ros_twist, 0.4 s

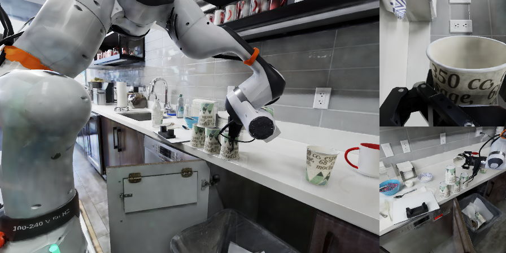R 766 9 189, 83 56 -1, 1 0 100, 75. Camera 4 -441 297, 63 75 -21, 77 -64 3

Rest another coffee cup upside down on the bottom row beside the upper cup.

twist: {linear: {x: -0.055, y: 0.026, z: 0.017}, angular: {x: -0.80, y: -0.64, z: -0.01}}
gripper: {position: 0.075}
